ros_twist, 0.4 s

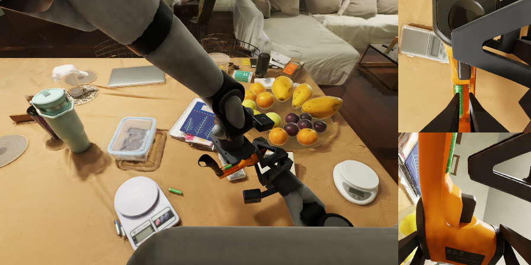R 407 -96 165, 87 50 3, -15 20 97, 72. L 379 -36 164, 11 -25 -96, -89 -46 2, 10. Base. Camera 63 59 591, 70 1 -71, 1 -100 0

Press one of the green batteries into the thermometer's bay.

right_twist: {linear: {x: 0.001, y: -0.003, z: -0.006}, angular: {x: 0.01, y: 0.02, z: -0.01}}
right_gripper: {position: 0.032}
left_twist: {linear: {x: 0.080, y: 0.063, z: 0.099}, angular: {x: -0.02, y: 0.01, z: -0.02}}
left_gripper: {position: 0.024}
cmd_vel: {linear: {x: 0.000, y: 0.000}, angular: {z: 0.000}}
